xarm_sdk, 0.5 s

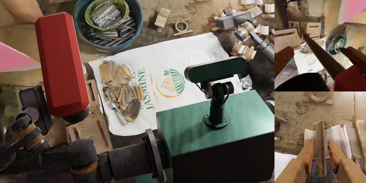R 657 -359 106, 62 8 -78, 12 -99 -1, 18. L 258 499 496, 48 -5 -88, 88 4 48, 72. Camera -146 279 1524, 34 -8 -94, -23 -97 0
right.set_servo_cartesian([656.5, -358.5, 105.5, -179.6, -38.8, 6.8])
right.set_gripper_position(207)
left.set_servo_cartesian([257.7, 499.4, 495.6, 151.5, 3.9, 90.8])
left.set_gripper_position(849)

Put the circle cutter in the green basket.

right.set_servo_cartesian([655.9, -344.3, 151.1, -179.8, -38.7, 6.8])
right.set_gripper_position(675)
left.set_servo_cartesian([257.6, 499.5, 495.4, 151.5, 3.8, 90.8])
